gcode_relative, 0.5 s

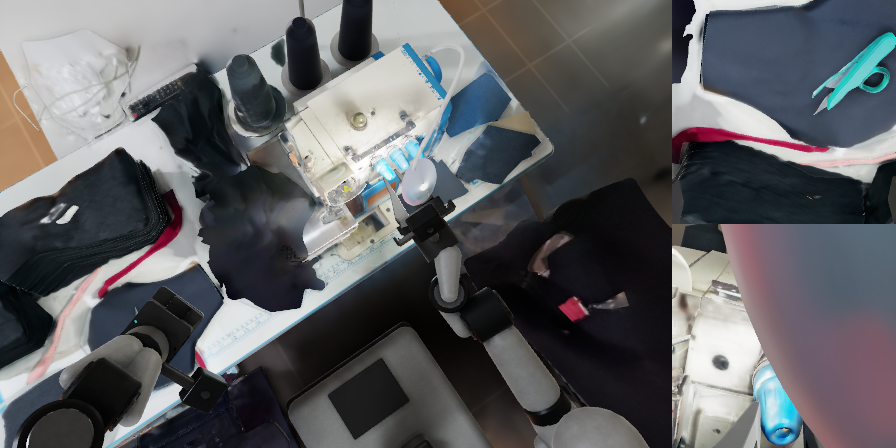R 449 -241 182, 100 -2 0, -2 -96 26, 18. L 445 171 201, 24 8 -97, -34 94 -1, 89. Camera 320 -45 842, 18 -12 -98, -56 -83 0

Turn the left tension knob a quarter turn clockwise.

T1 G91 G1 X0.0 Y0.0 Z0.0 A0.0 B0.0 C0.0 S11.1
T2 G91 G1 X5.0 Y-22.3 Z15.8 A-0.3 B1.3 C6.4 S90.0
